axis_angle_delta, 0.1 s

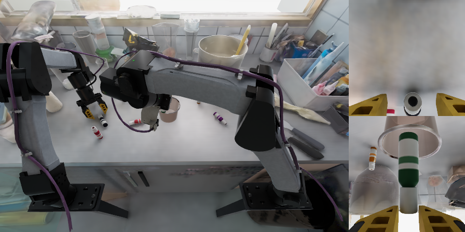R 287 32 185, 70 -25 -67, 34 94 1, 15. L 340 344 16, -38 -28 -88, 61 -79 -1, 42. Camera -87 -1 546, 62 -1 -79, -1 -100 1

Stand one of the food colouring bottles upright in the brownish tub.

right position: 1.5 0.0 1.6; rotation: -0.35 -0.93 0.12 8.6; gripper: 0.0
left rotation: 0.76 -0.44 0.49 0.1; gripper: 4.1
